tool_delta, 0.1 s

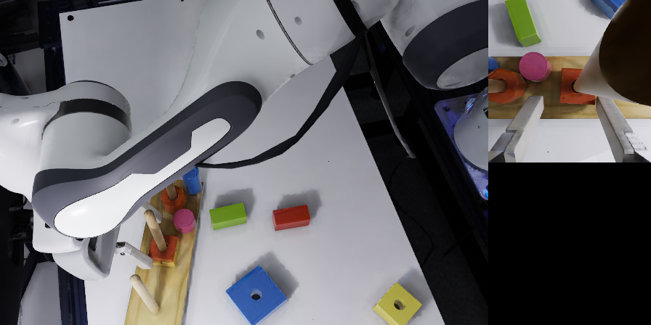R -151 763 286, 39 92 -4, -10 1 -99, 62. Camera 815, 0 87 49, 100 0 0

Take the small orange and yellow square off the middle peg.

R501505502500500500501
